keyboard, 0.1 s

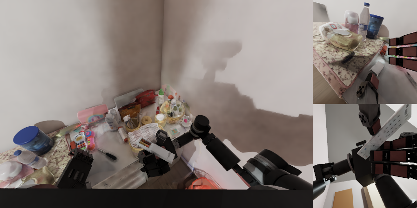R 4 484 201, -63 -77 10, -22 5 -97, 14, tips -26 91 161, -22 131 158, -38 118 106, -36 140 84. L -439 802 210, 24 89 39, 60 18 -78, 84, tips -26 -97 158, -2 -183 189, -8 -207 165, -8 -225 135. Base. Camera 862, 1 73 68, 100 -1 0

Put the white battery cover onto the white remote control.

R> x2 L> a1 x1
